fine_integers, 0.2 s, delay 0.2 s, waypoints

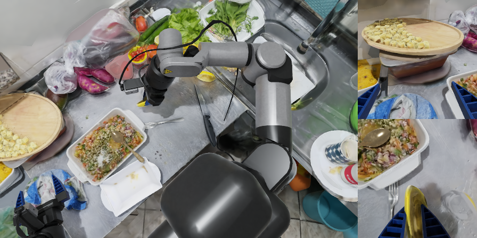R 435 -131 120, 16 38 -91, 88 -48 -4, 17. L 434 321 163, 93 -24 -28, -25 -97 1, 102. Camera 123 -4 959, 20 -19 -96, -69 -73 0
43492,-13068,11983,-24554,-14497,-4922,1745,43413,32098,16265,23804,-2975,17791,10220

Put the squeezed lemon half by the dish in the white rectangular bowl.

40159,-7878,12528,-24607,-14511,-4752,0,43413,32098,16265,23804,-2975,17791,10220
